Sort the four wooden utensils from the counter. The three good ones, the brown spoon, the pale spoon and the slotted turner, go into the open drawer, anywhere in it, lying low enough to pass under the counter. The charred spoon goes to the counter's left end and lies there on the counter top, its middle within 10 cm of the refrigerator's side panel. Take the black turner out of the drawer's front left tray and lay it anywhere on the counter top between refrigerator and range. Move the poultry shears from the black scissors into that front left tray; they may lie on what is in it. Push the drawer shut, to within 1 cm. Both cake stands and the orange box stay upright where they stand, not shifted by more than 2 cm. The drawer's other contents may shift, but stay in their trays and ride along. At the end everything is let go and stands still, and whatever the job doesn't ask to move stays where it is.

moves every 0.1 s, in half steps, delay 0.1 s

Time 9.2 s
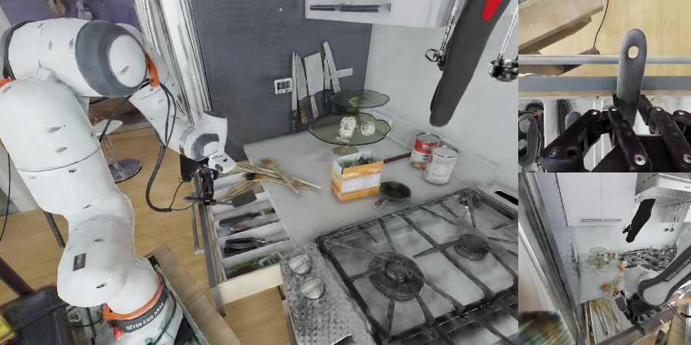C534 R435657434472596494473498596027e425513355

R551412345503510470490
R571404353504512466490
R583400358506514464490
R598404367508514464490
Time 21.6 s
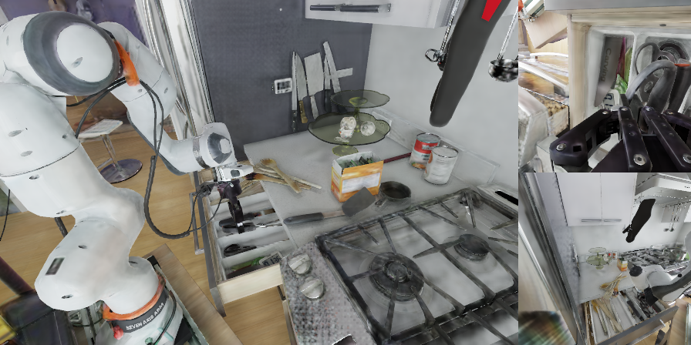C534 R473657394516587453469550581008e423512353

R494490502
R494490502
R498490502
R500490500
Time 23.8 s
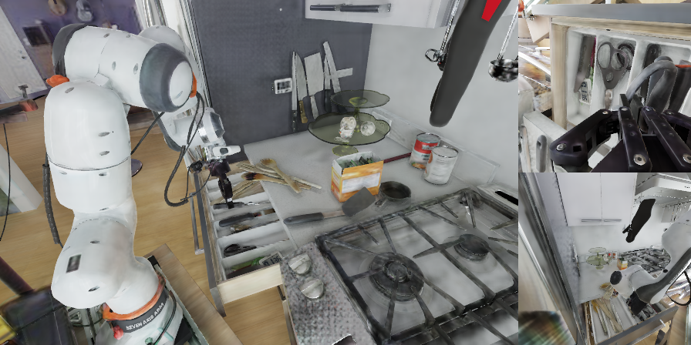C534 R462652421520582447466557575008e447521363

R480598597494508498493
R495614556496508496493
R503618532498506496493
R507602520500506496493
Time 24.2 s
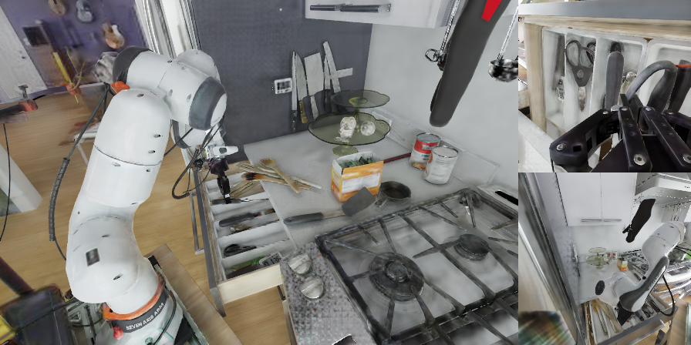C534 R457663435518581444466559573008e457535378

R507584516504504494493
R503560518506504494493
R501544516506504494493
R501530514508504494514
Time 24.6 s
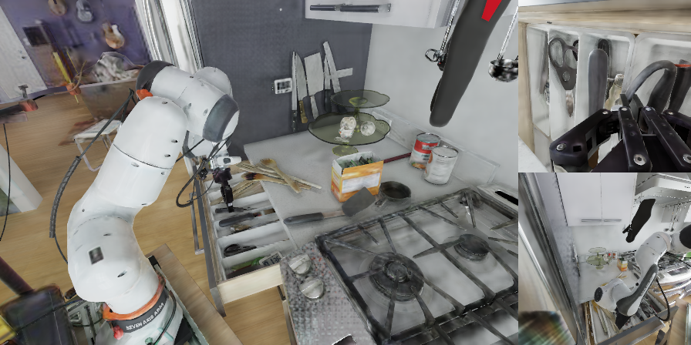C534 R458673435517579441466561572008e461543383

R503524514508502494513
R503520512508502494512
R503520512508502494500
R500520510508502494500
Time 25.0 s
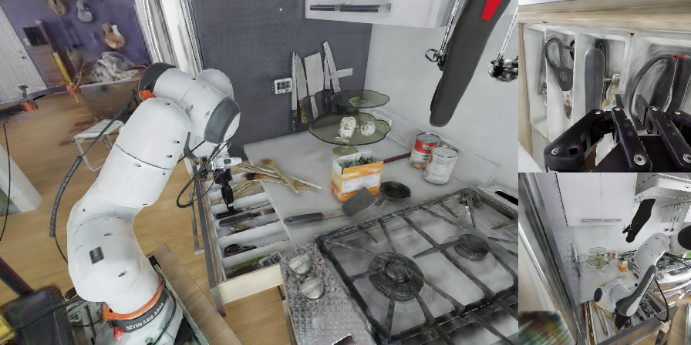C534 R458674436517579441467560572021e461544384

R500520510508502494500
R498520508506502496500
R496516504
R496512500
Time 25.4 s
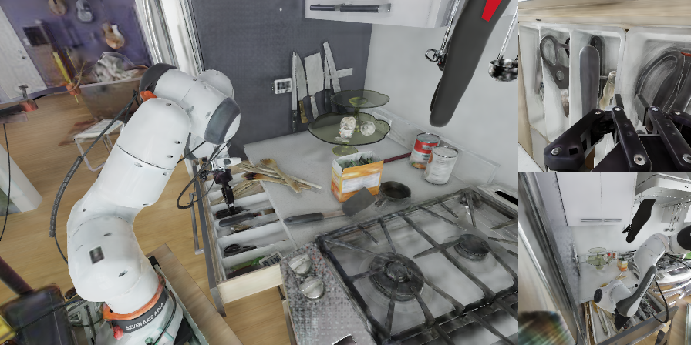C534 R458675437518580443468560574021e462545384

R498506500
hold
hold
hold
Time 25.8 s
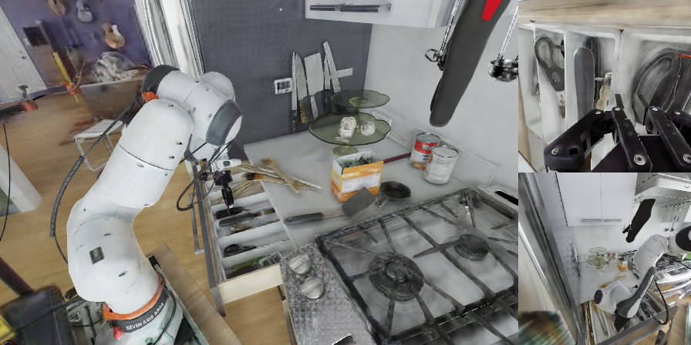C534 R458677437518580443469559574021e462546384

R502496498
R502496498
R502496498
R502496498
R502496498
R502496498
R502496498
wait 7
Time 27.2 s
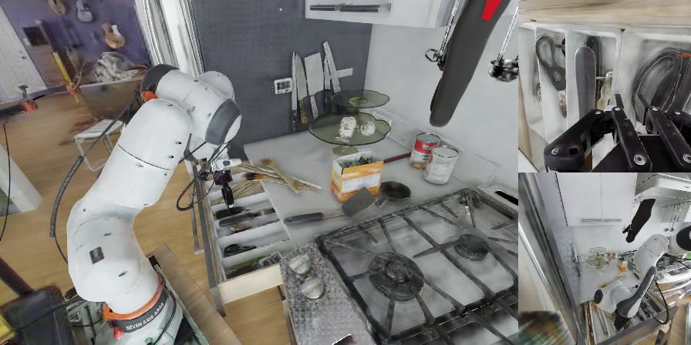C534 R458676437519580444469559574021e462545384

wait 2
R496486510
R493472522
R488438539502496502500
R480408553502494502500
R495374528508474504504
R516352497514454505500
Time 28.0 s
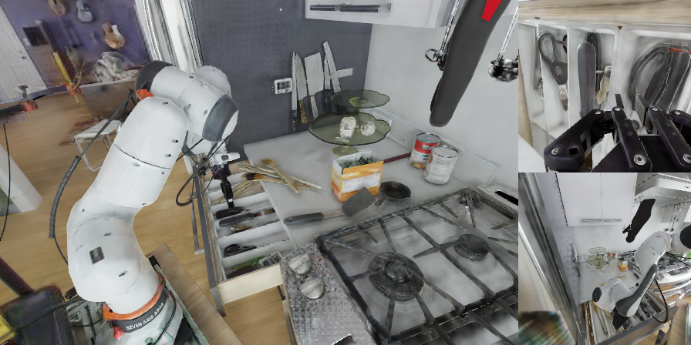C534 R458670442521582447467557576021e459541382

R538336454520436507512
R549342430524432509509e310318325
R550380418516442503506e283350354
R556404419512446499500e225388391
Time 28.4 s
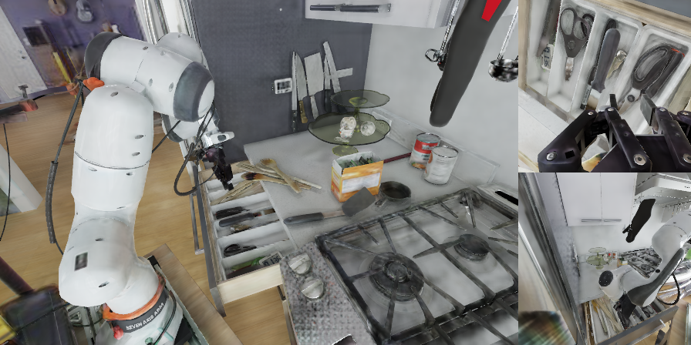C534 R459649442525590464442543569034e449524367

R567408437514448491500
R578400448518444491500
R584392462521448485500
R611392473526438489500
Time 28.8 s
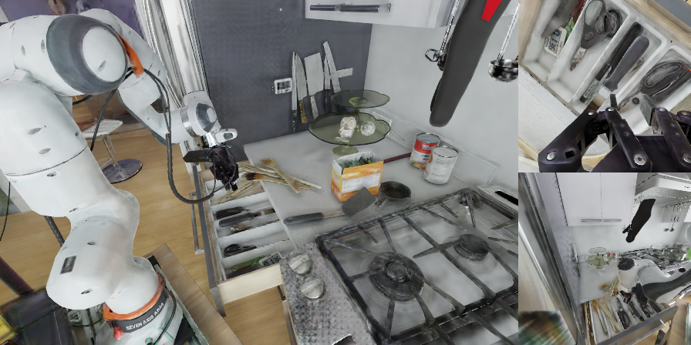C534 R466642433524595478423532555034e420512354

R583416486520448493500
R588442488518440505500
R562472495513450511500
R578486500511440520506
